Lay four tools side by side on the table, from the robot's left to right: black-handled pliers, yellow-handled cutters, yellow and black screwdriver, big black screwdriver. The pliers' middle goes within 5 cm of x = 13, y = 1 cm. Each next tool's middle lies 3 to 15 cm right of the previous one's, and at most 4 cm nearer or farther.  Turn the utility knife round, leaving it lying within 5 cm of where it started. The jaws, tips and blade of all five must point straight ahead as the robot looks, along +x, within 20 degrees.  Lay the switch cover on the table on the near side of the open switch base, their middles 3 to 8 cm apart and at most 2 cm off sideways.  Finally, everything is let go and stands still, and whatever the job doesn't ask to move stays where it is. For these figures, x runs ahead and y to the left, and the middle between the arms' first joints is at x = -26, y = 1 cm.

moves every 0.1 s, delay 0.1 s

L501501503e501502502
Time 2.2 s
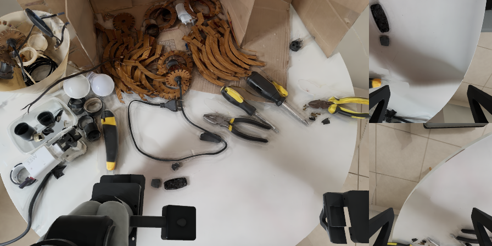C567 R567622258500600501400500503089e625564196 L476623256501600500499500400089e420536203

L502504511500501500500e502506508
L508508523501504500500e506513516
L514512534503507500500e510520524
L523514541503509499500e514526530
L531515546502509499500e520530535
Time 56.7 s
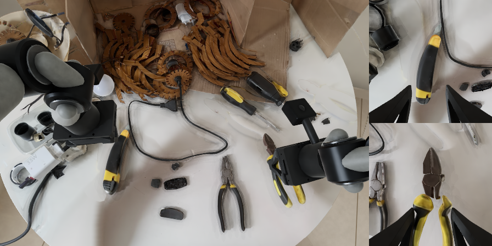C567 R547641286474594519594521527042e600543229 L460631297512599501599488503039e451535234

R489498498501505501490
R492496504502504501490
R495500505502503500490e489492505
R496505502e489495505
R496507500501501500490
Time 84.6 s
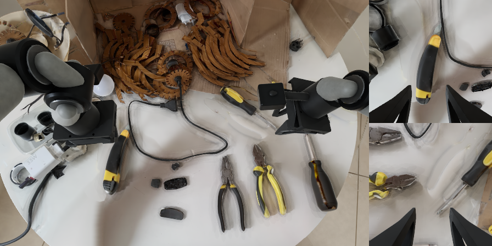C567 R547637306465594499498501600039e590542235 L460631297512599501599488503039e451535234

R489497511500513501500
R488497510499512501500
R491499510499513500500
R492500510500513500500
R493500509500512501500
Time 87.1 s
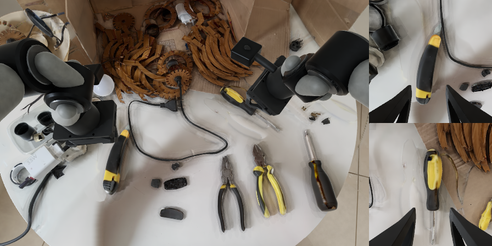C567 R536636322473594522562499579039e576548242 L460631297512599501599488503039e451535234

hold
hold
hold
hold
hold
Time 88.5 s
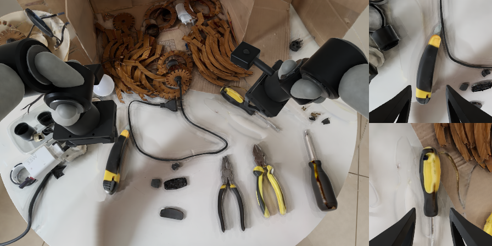C567 R537641323473594521563500578039e573551243 L460631297512599501599488503039e451535234

R493516501
R493511500
R494509500
R495509501
R496508500
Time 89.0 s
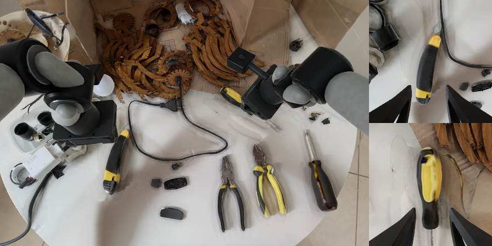C567 R536647324473594521563500578039e569554243 L460631297512599501599488503039e451535234

R495509498
R495508500
R495507499
R495506498
R496503500
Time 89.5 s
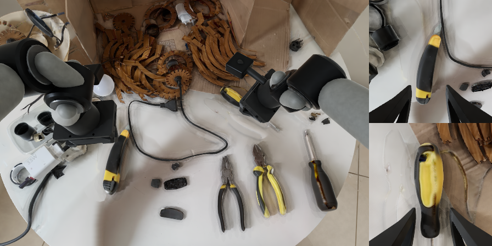C567 R536651324473594521563501578039e567557244 L460631297512599501599488503039e451535234

R496501500
R496500500500498500461
R496500500500498500461
R496500500500498500475
R496500500501499500479
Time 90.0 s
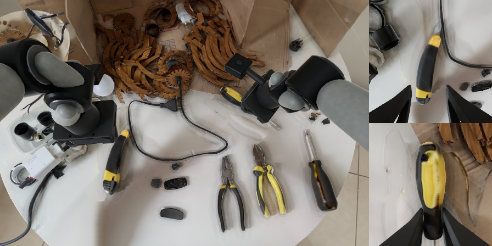C567 R535651324473594521562500578022e566557244 L460631297512599501599488503039e451535234

R497500500500499500479
R499500500500499500479
R497494500
R499488500
R499488500
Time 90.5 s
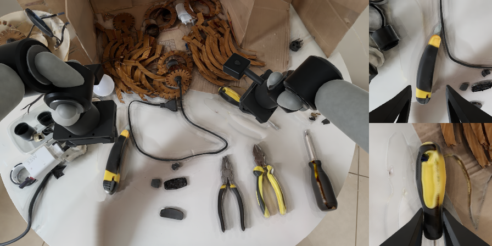C567 R534651324472594521562501579021e566557244 L460631297512599501599488503039e451535234

R506486502
R508486501
R506483502
R505484503
R505491502
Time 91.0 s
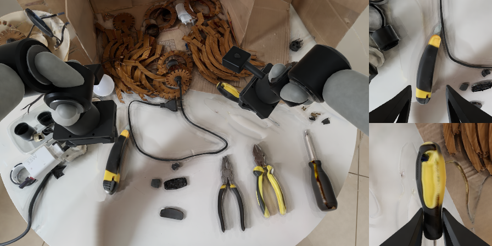C567 R533644324471593520561502579021e569554244 L460631297512599501599488503039e451535234

R505497501
R505499500
R505499501
R505499501
R505499501
R504499501
R503499500
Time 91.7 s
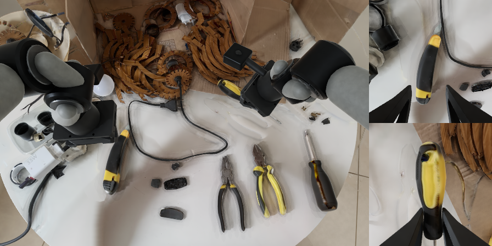C567 R534643324472594521561501579021e570552243 L460631297512599501599488503039e451535234

hold
hold
hold
hold
R501500496500493500490
R503500492500487500490
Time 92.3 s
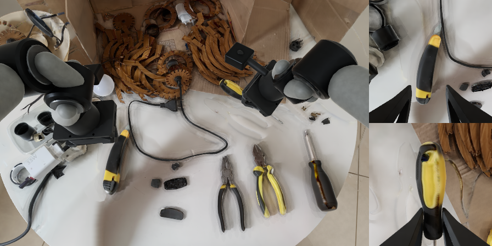C567 R534643324472594521561501579021e570552243 L460631297512599501599488503039e451535234

R507500489500482500490
R510499489501481500490
R510499488500480500490
R509499488500480500490
R508499488500479500490
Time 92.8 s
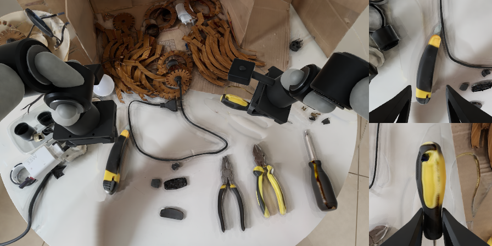C567 R537643318467594511534500594021e577550241 L460631297512599501599488503039e451535234

R507499487500479500490
R508499487500480500490
R508499487500480500490
R509500487499479499490
R509500486499479499490
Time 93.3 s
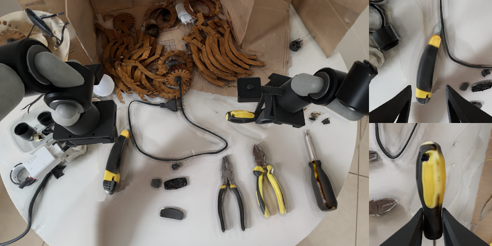C567 R540642312464593500499499600021e582548239 L460631297512599501599488503039e451535234

R509501486500480499490
R513501487500481499490
R514501487499480499490
R513501487499480499490
R511503486499480499490
